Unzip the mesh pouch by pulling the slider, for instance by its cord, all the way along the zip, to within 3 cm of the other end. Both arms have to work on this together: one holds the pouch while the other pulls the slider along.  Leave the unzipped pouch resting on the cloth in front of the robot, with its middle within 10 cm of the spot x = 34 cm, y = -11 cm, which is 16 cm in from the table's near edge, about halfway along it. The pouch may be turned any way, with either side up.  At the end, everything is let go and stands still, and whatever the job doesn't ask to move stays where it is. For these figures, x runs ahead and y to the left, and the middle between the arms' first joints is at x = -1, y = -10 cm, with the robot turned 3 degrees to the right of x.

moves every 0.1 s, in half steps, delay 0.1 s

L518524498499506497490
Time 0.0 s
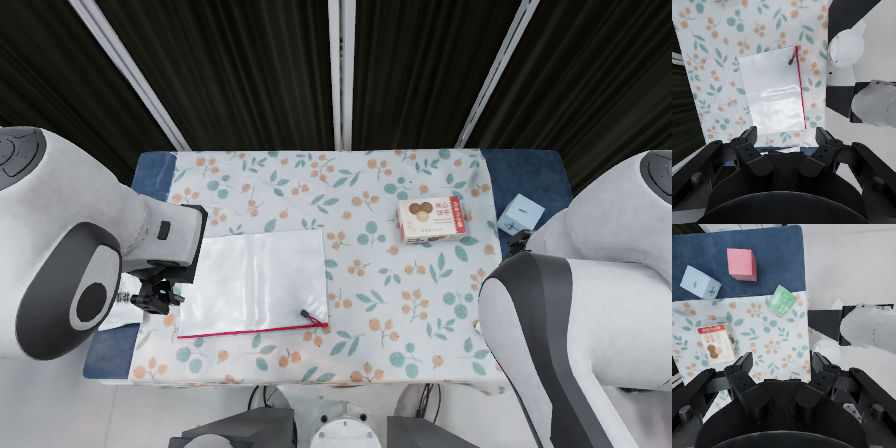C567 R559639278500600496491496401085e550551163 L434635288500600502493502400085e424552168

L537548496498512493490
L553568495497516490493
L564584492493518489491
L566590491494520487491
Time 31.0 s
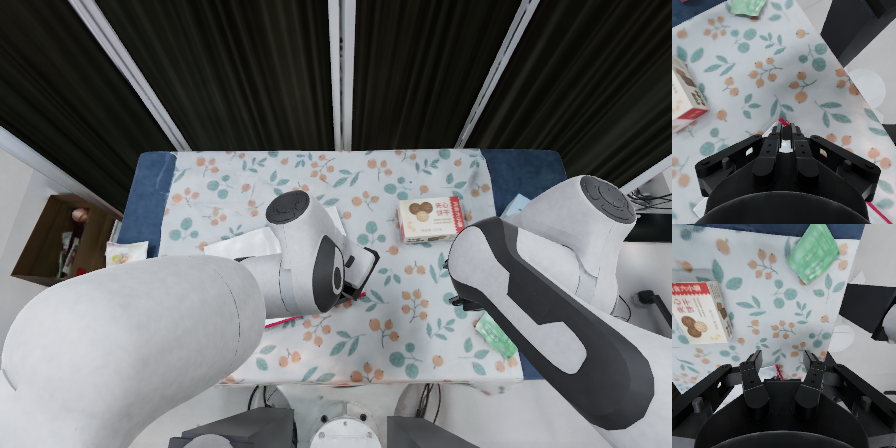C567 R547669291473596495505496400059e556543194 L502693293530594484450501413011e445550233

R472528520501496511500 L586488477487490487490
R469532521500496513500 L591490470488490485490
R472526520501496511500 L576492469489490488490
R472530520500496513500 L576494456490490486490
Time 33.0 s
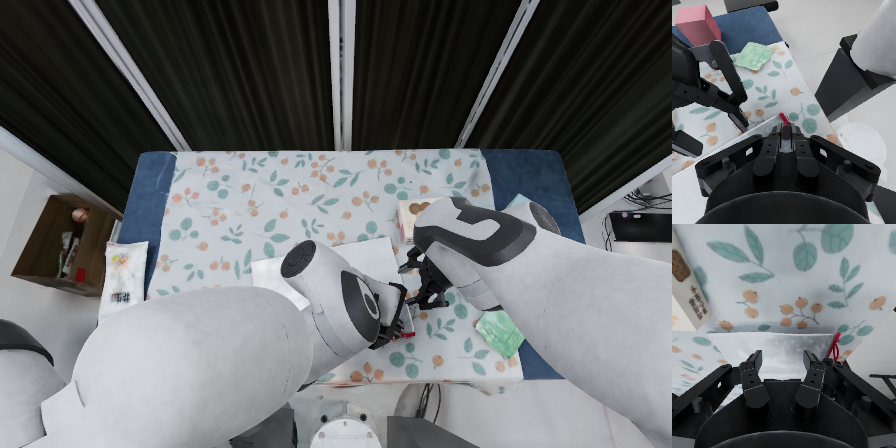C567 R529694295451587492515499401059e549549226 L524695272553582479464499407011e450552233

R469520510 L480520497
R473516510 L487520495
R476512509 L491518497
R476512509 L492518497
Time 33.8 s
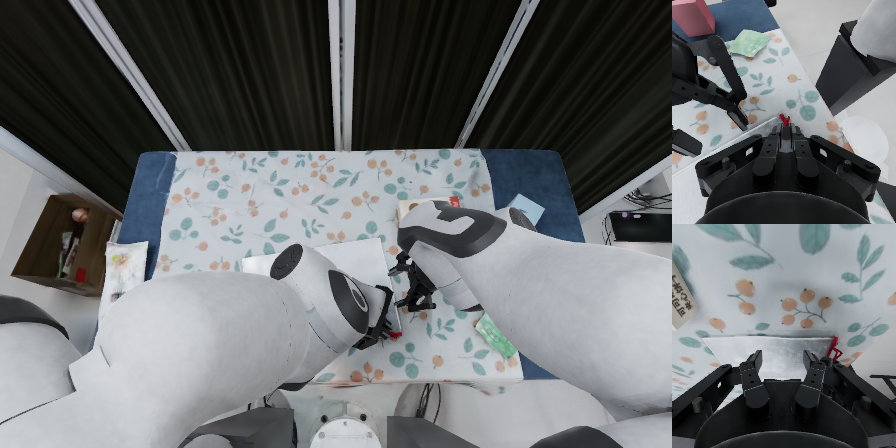C567 R524700295451587491515498401059e547551231 L519702273553582478463499407011e451554237

R478508509 L498510506
R482504509 L501506504
R484502509 L501502504
R484500509 L501502504
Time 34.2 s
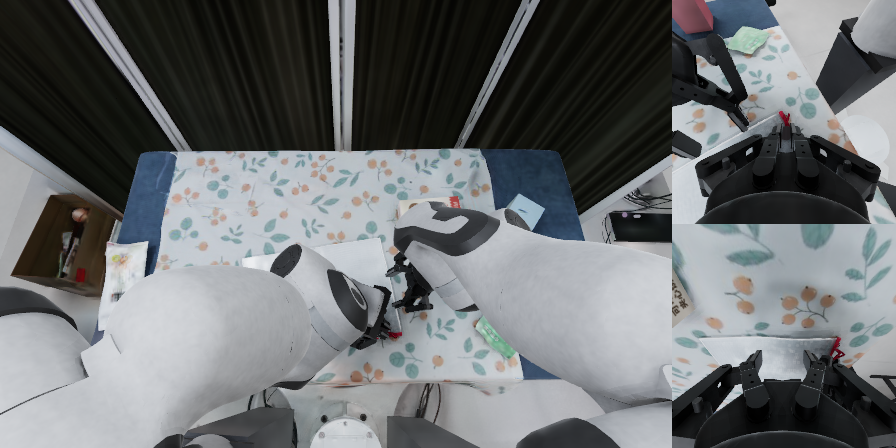C567 R523701295452587491515498401059e546552232 L518703273553582478463499407011e451555239

R484500509 L501502504
R487502508
R490502505
R497502503
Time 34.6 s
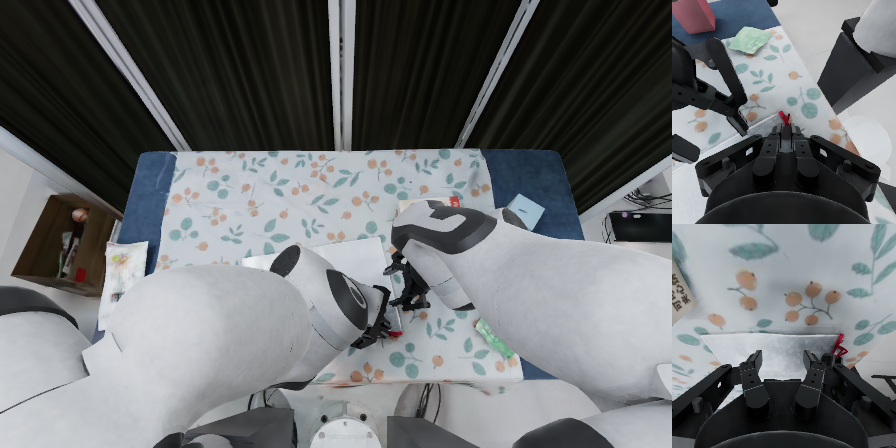C567 R522701296451587492515499401059e546552233 L518704273554582479464499407011e451555239

hold
hold
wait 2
R484506499501498503500
R464512500
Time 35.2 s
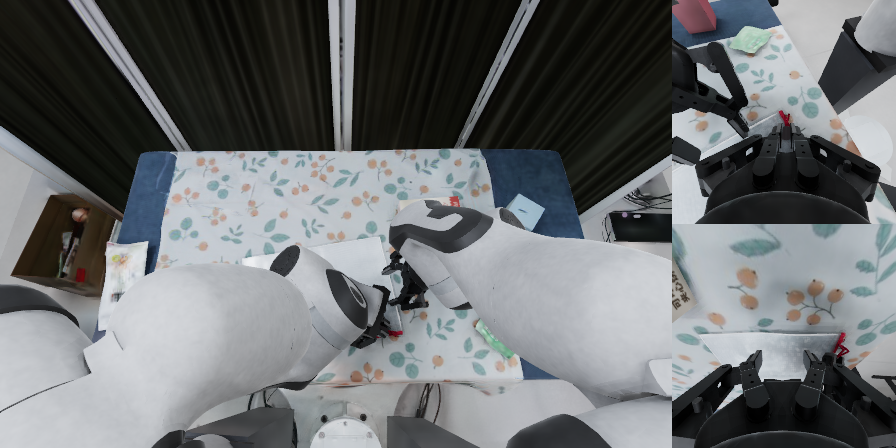C567 R521701296451587492515500401059e545552233 L518704273554582479464500407011e451555239

R456526500500496500500
R451540500498494499500
R466544501
R482542502
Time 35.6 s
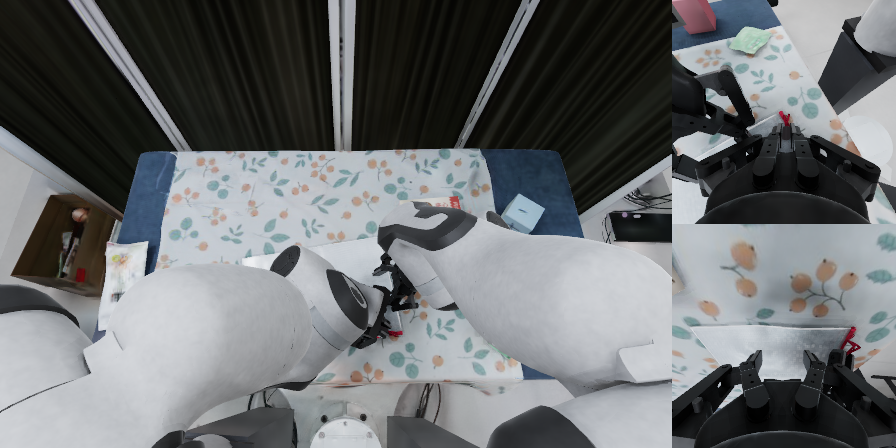C567 R515704296450586492517500401059e543553236 L519704273554582479464500407011e451555239

R494538504
R501532504
R501520504
R501518503
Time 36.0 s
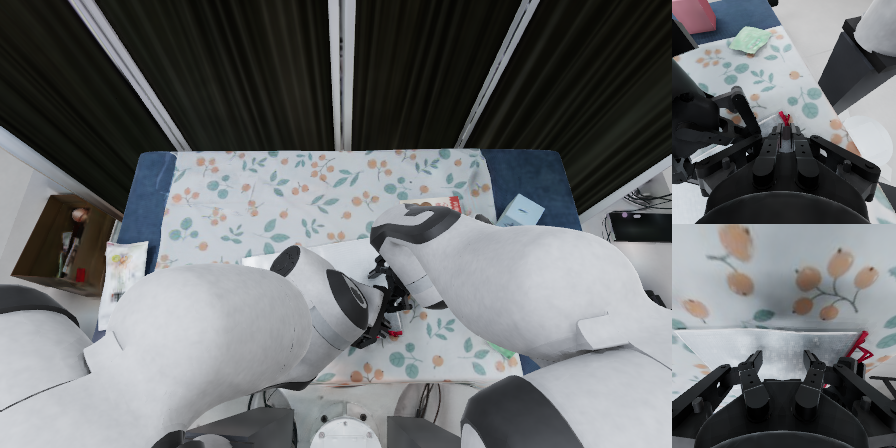C567 R513708296450586491518500402059e541556240 L518704273554582479464500407011e451555239

R501518503 L488500498
R501516503 L475500498
R501516503 L447500501
R501516503 L421498502
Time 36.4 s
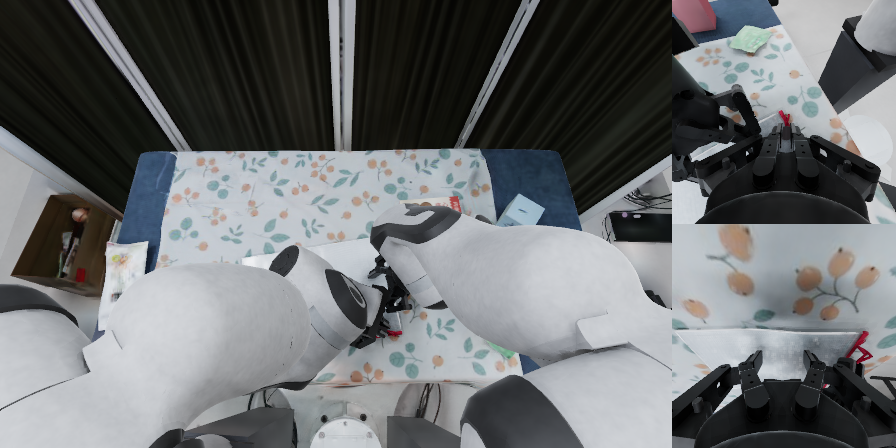C567 R513708296450586491518500402059e541556240 L517704274554582479464500407011e451555239

R501516503 L401494498
R501516503 L394488489
R504518499 L398482484
R506518496 L396476481499500497490
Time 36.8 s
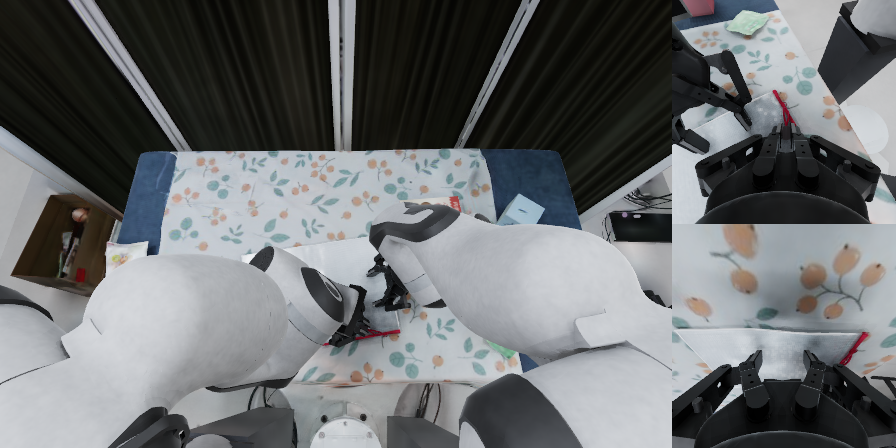C567 R513708297450586492517501402059e541556240 L506707274553582480465500406011e448554240

R509518492 L391476478
R509518492 L396476477
R509518492 L394476476
R509518492 L394476476
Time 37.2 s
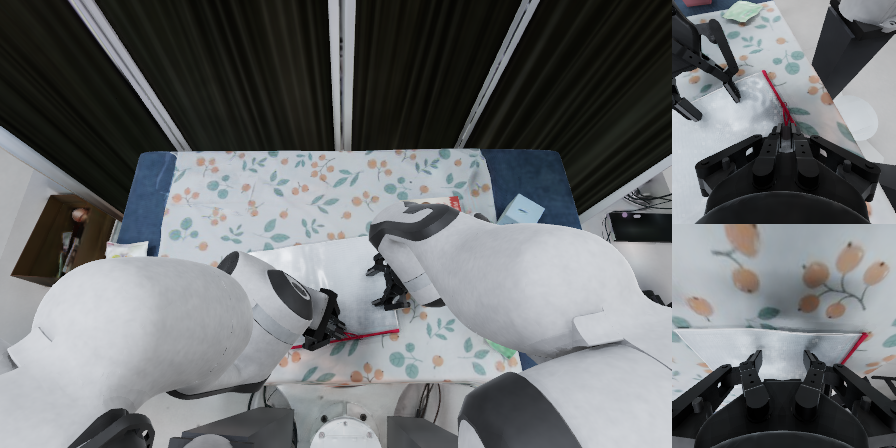C567 R512708297450586492517501401059e541556240 L492707273554582480466499406011e443552238

R510518491 L400476476
R510518491 L398476476
R510518491 L398476476499500497490
R510518491 L403478475
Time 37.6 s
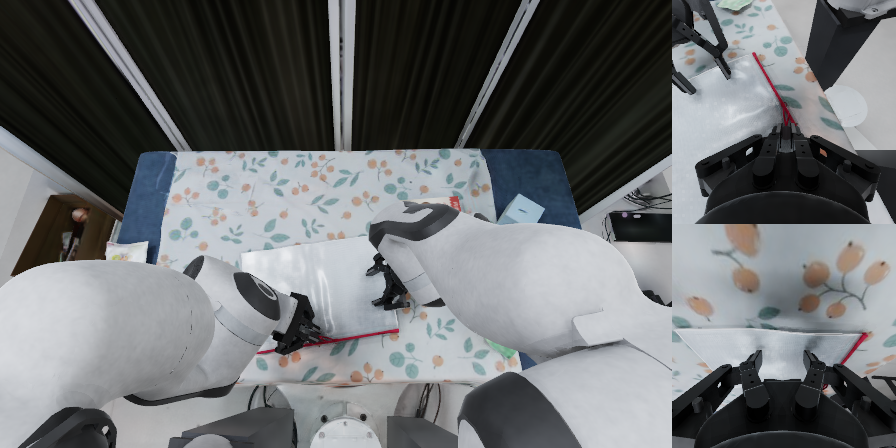C567 R512708297449586492517501401059e541556240 L480707271553582480466499406011e439550236

R510518491 L401478474
R511518491 L401478474
R512518489 L407478474
R512518489 L405478474
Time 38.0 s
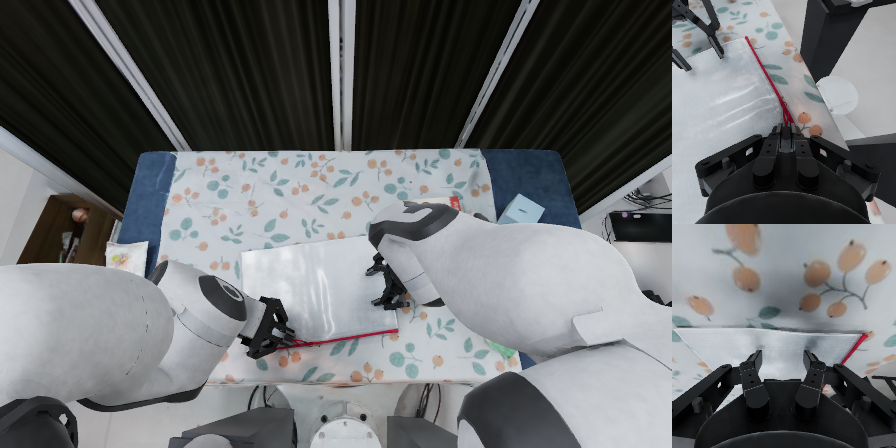C567 R512708298449586492517501401059e541556240 L464706269553583481467499406011e433549234

R512518489 L408478473
R512518489 L414478473
R512518489 L440480477
R512518489 L451480477
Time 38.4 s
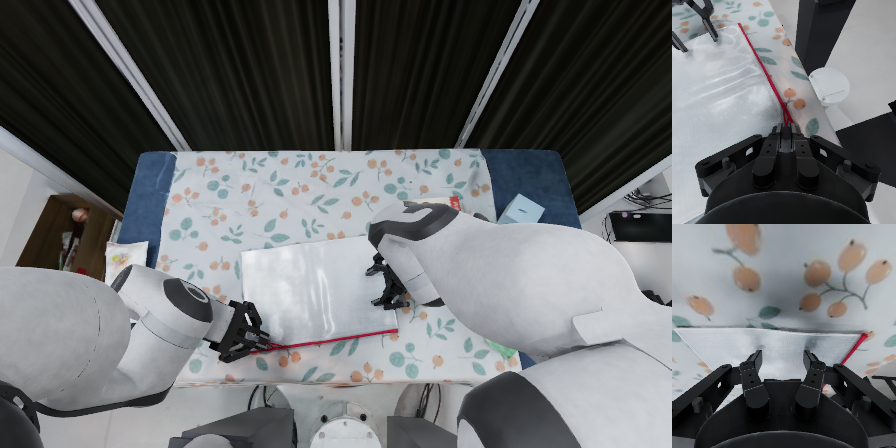C567 R512708298449586492517501401059e541557240 L450706267553583481467499405011e429548232

R512518489 L458480479
R512518489 L462480481499504496490
R512518489 L467480480499504496490
R512518489 L471480479499502496490
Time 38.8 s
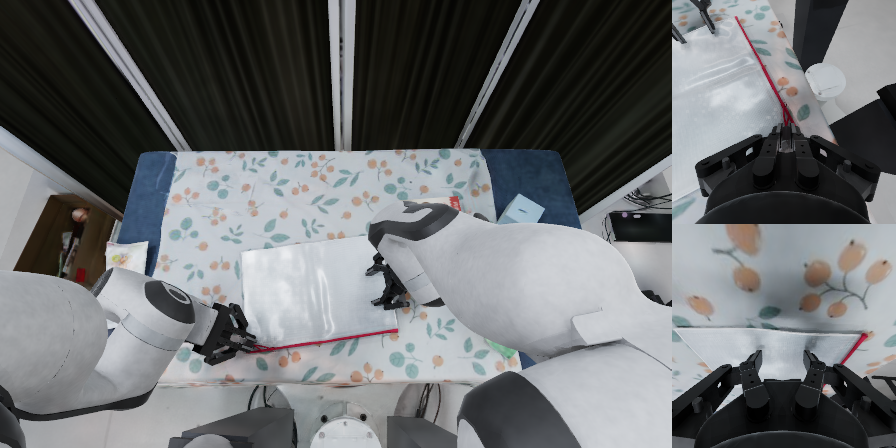C567 R512708298449586492517501401059e541557240 L443706266553583481467499406011e426548232

R512518489 L477480481498502495490
R512518489 L481480481498502493490
R512518489 L481480481498504493490
R512518489 L483482482499504496490
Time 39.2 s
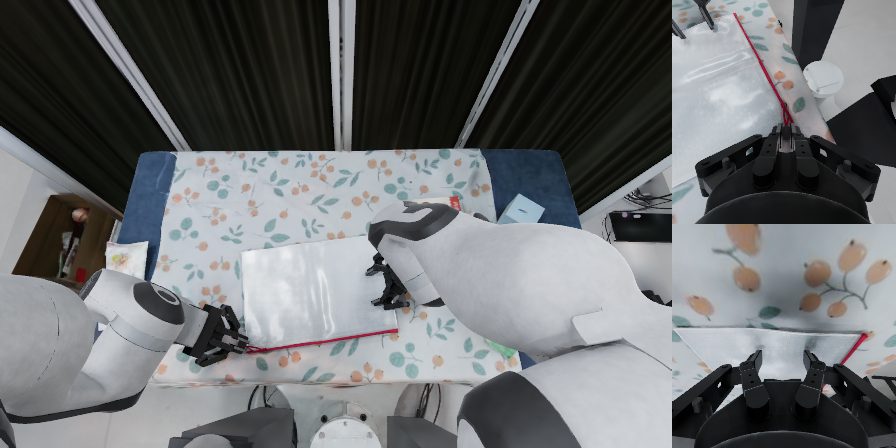C567 R512708298449586492517501401059e541557240 L440706266553583481468499405011e425548231

R512518489 L485482482499504496490
R512518489 L493482483498504495490
R512518489 L497482484498504495490
R512518489 L501482485498504495490
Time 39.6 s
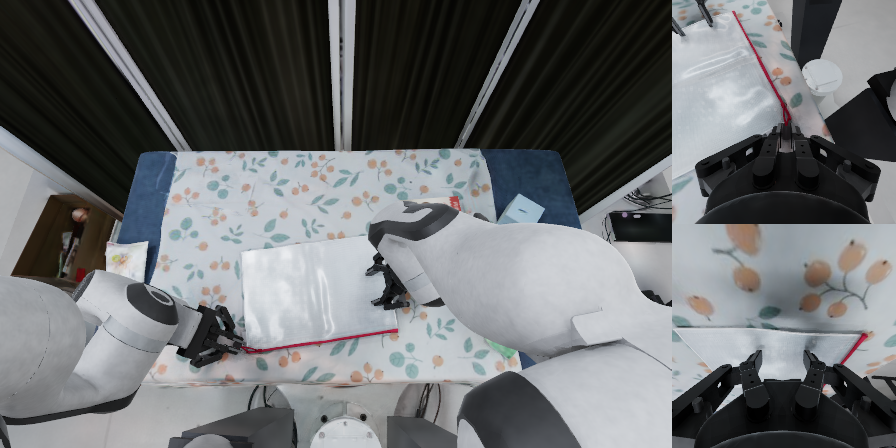C567 R512708298449586492517501401059e541557240 L437706265553583481468499405011e424548231

R512518489 L501482484498504495490
R512518489 L503482484498504493490
R512518489 L503484484
R512516489 L503488486
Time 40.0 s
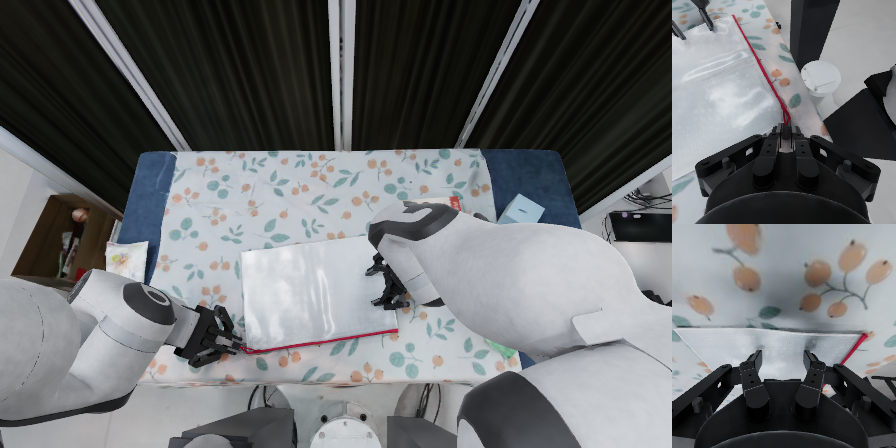C567 R512708298449586492517501402059e541557240 L437705265554582481466500406011e423547230

R512516489 L502494488
R512516489 L501498490
R512516489 L503502492
R512516489 L501502496
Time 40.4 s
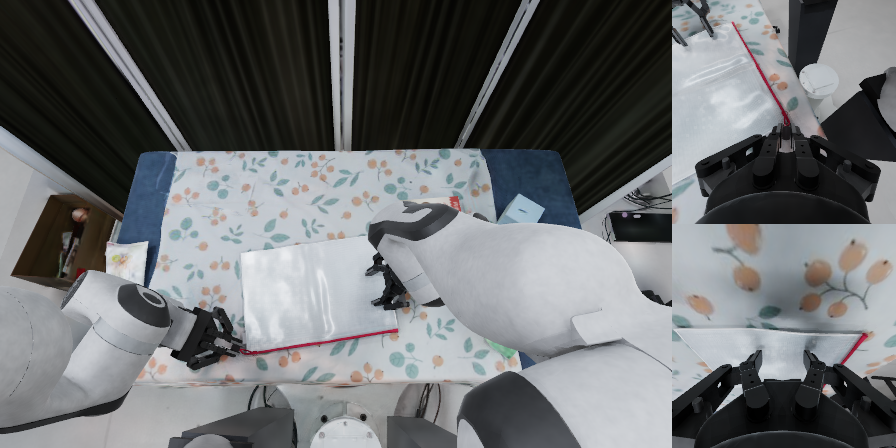C567 R512708298449586492518501402059e541557240 L437703264555581480466500406011e423547228

R512516489
R512516489
R512516489
R512516489
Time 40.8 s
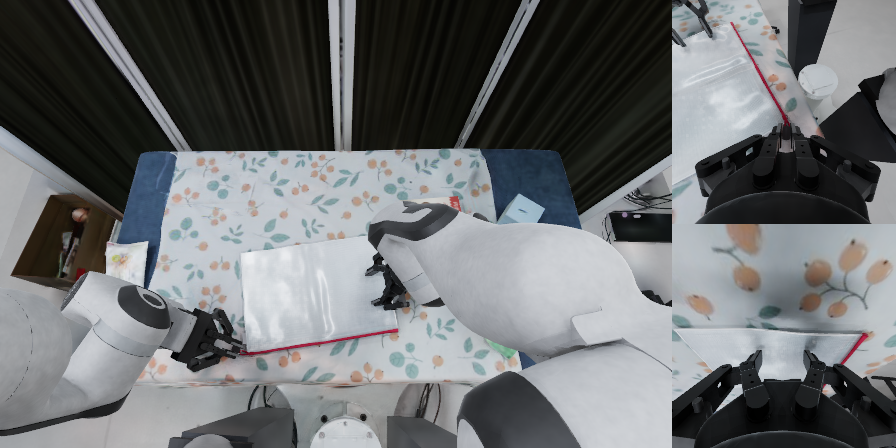C567 R512708298449586492518501402059e541557240 L437703263555581480466500406011e423547228

R512516489
R512516489
R512516489 L499506502499498502519
R512516489 L499510502499498502519
R512516489 L499512502499500502518
R512516489 L499514504501500503510
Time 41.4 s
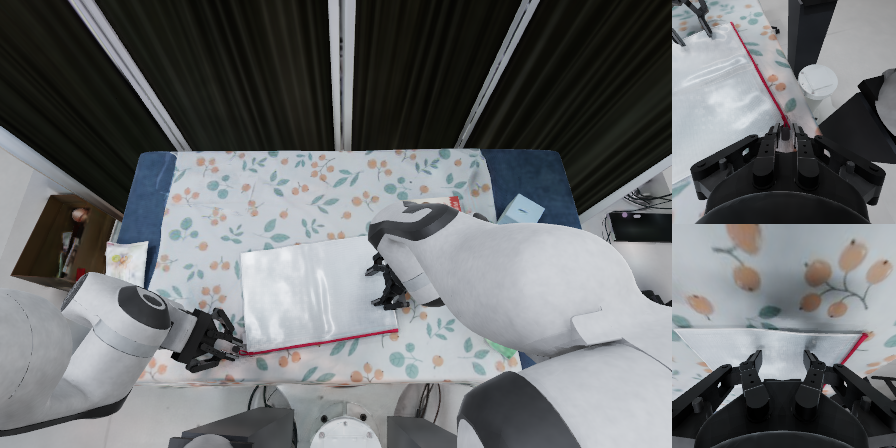C567 R512708298449586492518501402059e541557240 L438704263555581480466499406024e423547228

R514490490 L485484512501500503507
R516462491 L475456519
R522434491 L469424521502498501508
R528408493 L474398527504496499500
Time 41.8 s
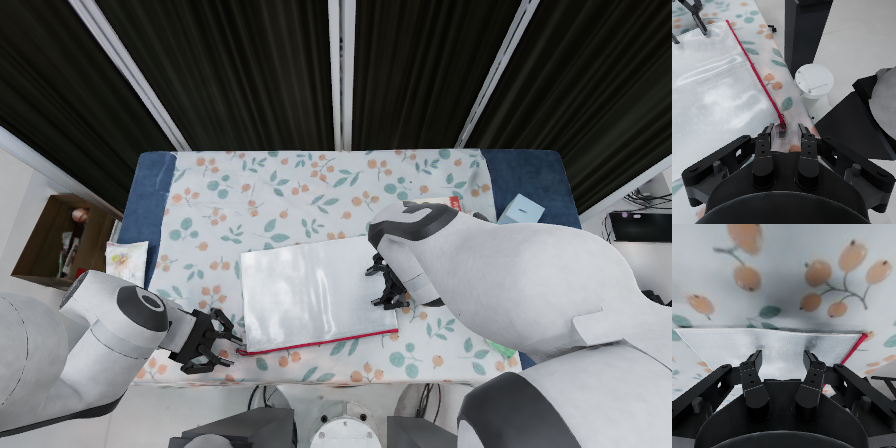C567 R512708298450586491518501402059e541556239 L436702262553581477464497407035e423546225

R535388491 L483384524507496498507
R539380484 L495378520507496498505
R534404476 L502410513507496498500
R524434468 L504444508507496498500
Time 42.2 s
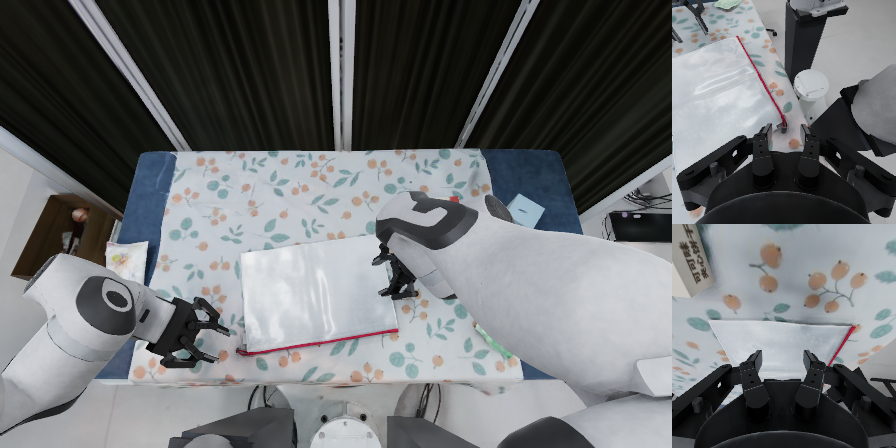C567 R516697301451587493518502402059e544552233 L433688264554581477465497406043e423544209

R515460463 L504474501
R509478463494500500500 L503490499
R508484465492498499500 L500494500
R507482468494498500500 L499494504
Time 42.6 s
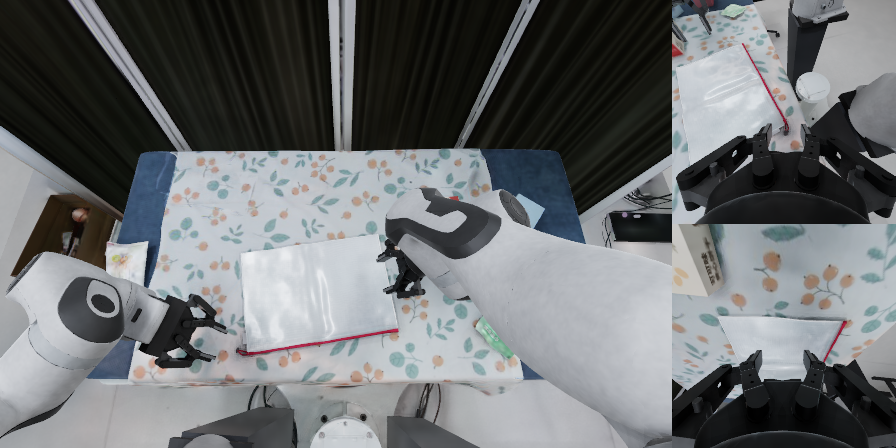C567 R518692301450587493518502402059e546549228 L433683264554581479466499406043e424543201

R506482477 L498494506
R505482485 L499494504
R503486492 L501494504
R503492497 L501496504
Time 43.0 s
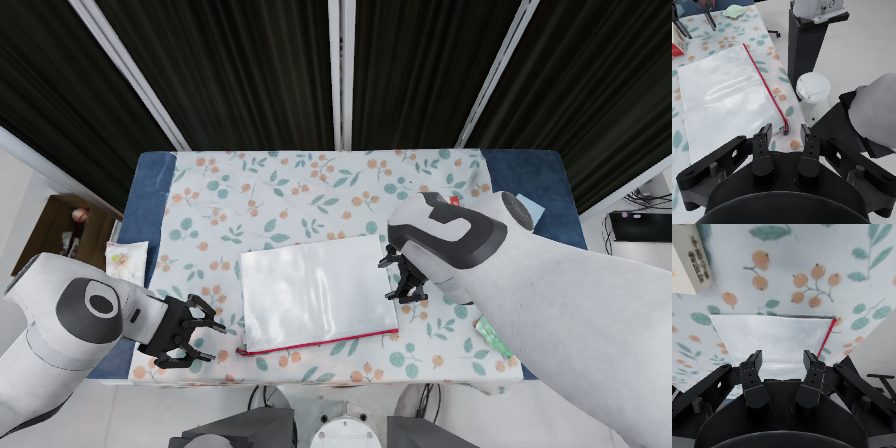C567 R518691297450586491518500402059e547548225 L433683265555581480467499406043e424543200

hold
R501504503
R499506502
R499506502
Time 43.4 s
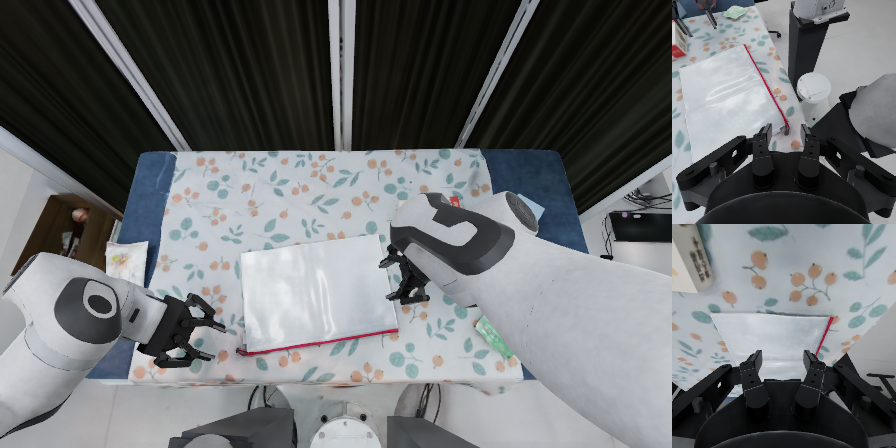C567 R518689297450586491518500402059e548548224 L433683265555581480467500406043e424543200

R499506504
R499506504
R499506504
R499506504
R499506504
R499506504
R498504506
R498502506
R497500508
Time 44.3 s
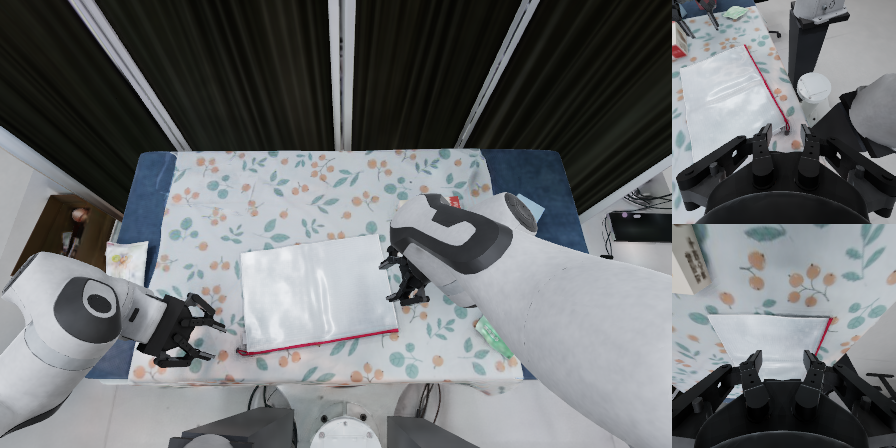C567 R519690296450586490518499402059e548548224 L433682265555581480467500406043e424543200

R498500506
R499500504
hold
hold
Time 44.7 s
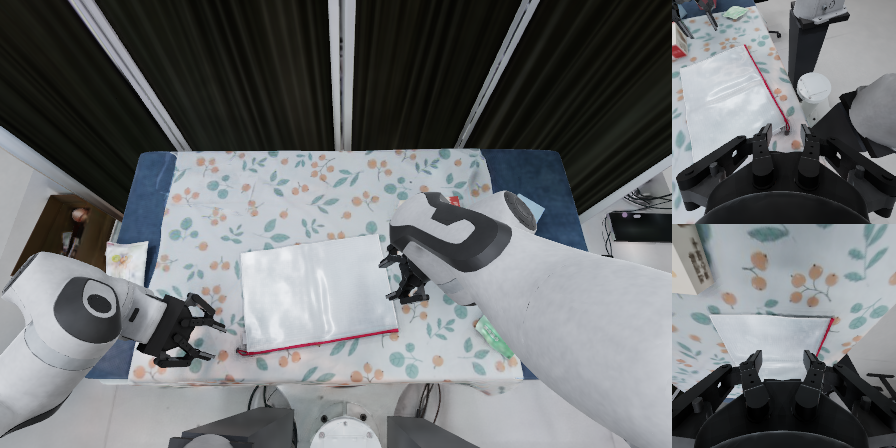C567 R519690297450586491518500402059e547548225 L433682265555581480466500406043e424543200

hold
hold
hold
hold
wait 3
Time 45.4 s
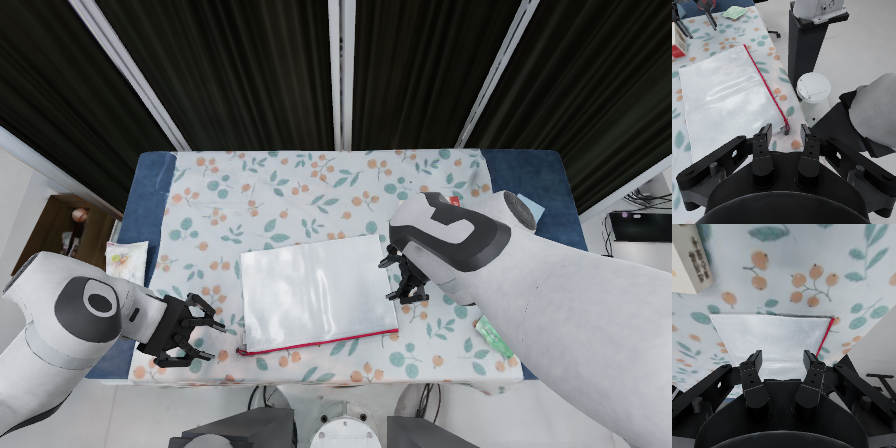C567 R518690297450586491518500402059e547548225 L433683265555581480466500406043e424543200

hold
hold
hold
hold
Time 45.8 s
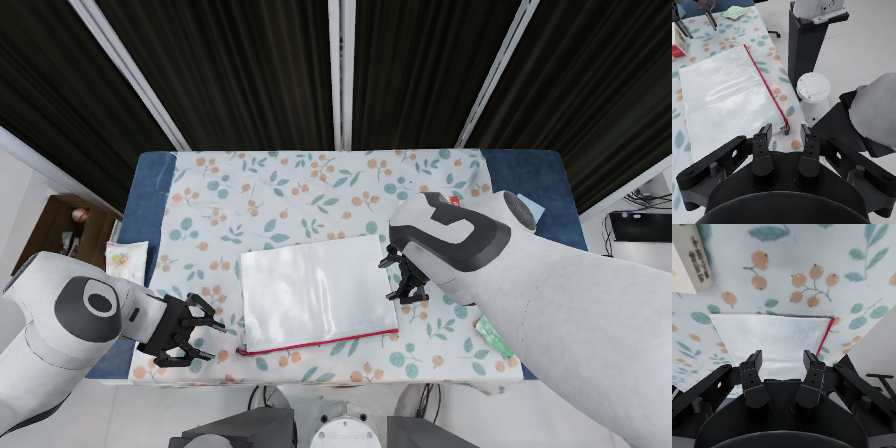C567 R518690297450586491519500402059e547548225 L433683265555581480466500406043e424543200

done
